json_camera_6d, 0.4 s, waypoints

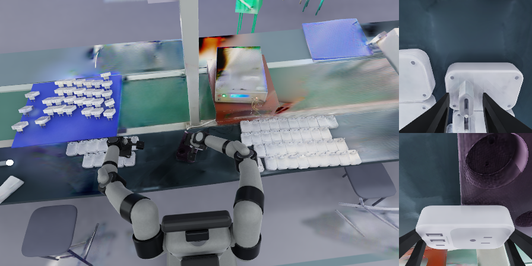R -11 60 1380, 11 19 98, -96 -23 15, 82. L -412 122 1378, 1 54 84, 8 84 -53, 37. Camera 1255, -2 -54 -84
{"right": {"position": [-0.011, 0.060, 1.380], "rotation": [-0.253, 0.954, -0.162, -0.962, -0.229, 0.151], "gripper": 0.082}, "left": {"position": [-0.412, 0.122, 1.378], "rotation": [0.997, -0.076, 0.031, 0.080, 0.841, -0.535], "gripper": 0.037}}

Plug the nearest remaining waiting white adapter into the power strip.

{"right": {"position": [-0.010, 0.060, 1.380], "rotation": [-0.253, 0.954, -0.162, -0.962, -0.229, 0.151], "gripper": 0.090}, "left": {"position": [-0.412, 0.122, 1.378], "rotation": [0.997, -0.076, 0.031, 0.080, 0.841, -0.535], "gripper": 0.000}}
